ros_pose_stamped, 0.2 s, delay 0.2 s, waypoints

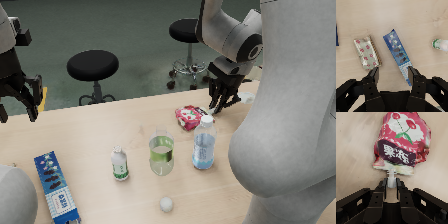R 485 -325 28, 4 31 -95, 89 41 17, 15. L 295 216 244, 1 0 -100, -15 -99 0, 52. Camera -247 22 629, 76 -19 -62, -24 -97 0
right_pose: {position: {x: 0.4854, y: -0.3247, z: 0.0284}, orientation: {x: -0.522, y: -0.838, z: -0.144, w: 0.066}}
right_gripper: {position: 0.0151}
left_pose: {position: {x: 0.2954, y: 0.2159, z: 0.2439}, orientation: {x: -0.997, y: 0.077, z: -0.003, w: 0.001}}
left_gripper: {position: 0.0516}

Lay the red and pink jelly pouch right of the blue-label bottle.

right_pose: {position: {x: 0.4709, y: -0.3407, z: 0.0647}, orientation: {x: -0.458, y: -0.875, z: -0.137, w: 0.074}}
right_gripper: {position: 0.0002}
left_pose: {position: {x: 0.2961, y: 0.2156, z: 0.2447}, orientation: {x: -0.997, y: 0.079, z: -0.002, w: -0.001}}
left_gripper: {position: 0.0517}
